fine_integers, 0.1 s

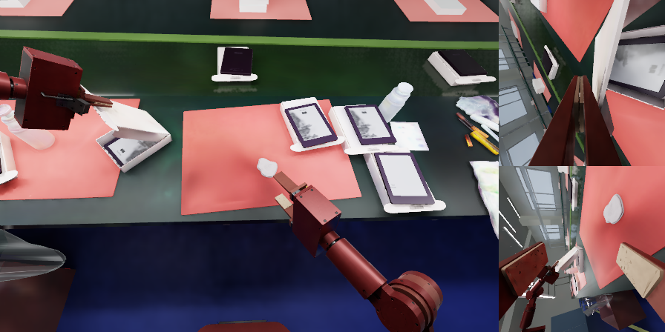R 597 -93 107, 83 48 -28, -24 -14 -96, 74. L 800 322 179, 50 -50 -70, -50 50 -71, 0. Base. Head 0 60. Camera 402 -2 560, 50 -4 -87, -3 -100 3
59725,-9324,10713,-16627,9591,-7189,7400,80024,32178,17852,-10127,24571,-10231,0,0,0,0,2,10505

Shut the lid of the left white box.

59725,-9313,10714,-16622,9584,-7186,7400,79422,32867,17109,-10133,24570,-10242,0,0,0,2,4,10480
